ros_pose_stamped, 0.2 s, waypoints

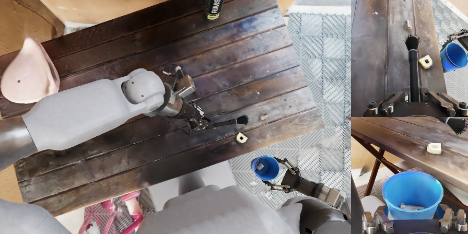R 40 -273 -38, 60 58 -56, 69 -72 -1, 75. L 240 -140 60, -45 -53 -72, -87 8 48, 15. Camera 239 -29 800, 9 -1 -100, -33 -94 -2
right_pose: {position: {x: 0.0399, y: -0.2734, z: -0.0383}, orientation: {x: -0.819, y: -0.327, z: -0.436, w: 0.179}}
right_gripper: {position: 0.0745}
left_pose: {position: {x: 0.2404, y: -0.1398, z: 0.0595}, orientation: {x: 0.679, y: -0.632, z: 0.019, w: 0.374}}
left_gripper: {position: 0.0153}

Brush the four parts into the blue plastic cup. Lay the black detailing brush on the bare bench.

right_pose: {position: {x: 0.0459, y: -0.2250, z: -0.0794}, orientation: {x: -0.810, y: -0.334, z: -0.445, w: 0.184}}
right_gripper: {position: 0.0333}
left_pose: {position: {x: 0.2404, y: -0.1398, z: 0.0595}, orientation: {x: 0.679, y: -0.632, z: 0.020, w: 0.374}}
left_gripper: {position: 0.0000}
